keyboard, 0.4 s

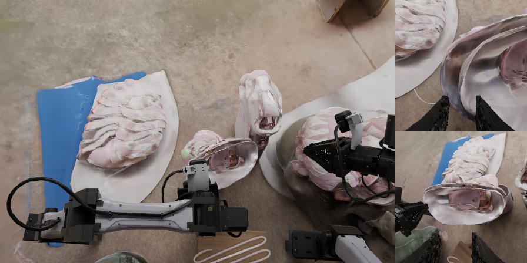R 268 670 210, -71 59 38, 70 56 45, 28. L -5 831 172, -9 73 67, 99 -2 15, 25. Camera 1319, 0 93 36, 100 0 0

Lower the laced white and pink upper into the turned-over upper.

L> a12 r15 s22 e1 l2
